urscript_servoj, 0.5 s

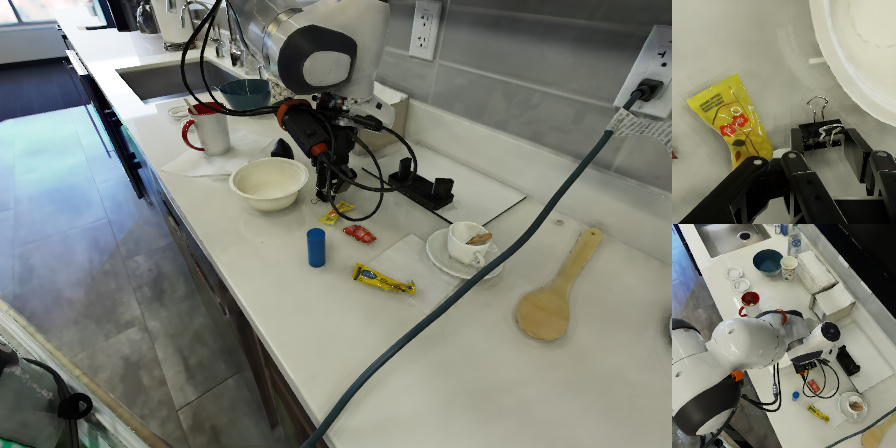R joints -13 23 0 -123 17 142 3, 548 -94 20, -1 20 -98, 48 86 17, 32. Camera 80 -399 393, 66 40 -64, 51 -86 0
servoj([-0.2290, 0.3929, 0.0024, -2.1431, 0.3009, 2.4703, 0.0516])
rq_move(157)

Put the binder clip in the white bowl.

servoj([-0.2232, 0.2850, -0.0187, -2.1343, 0.2704, 2.3539, 0.0815])
rq_move(255)
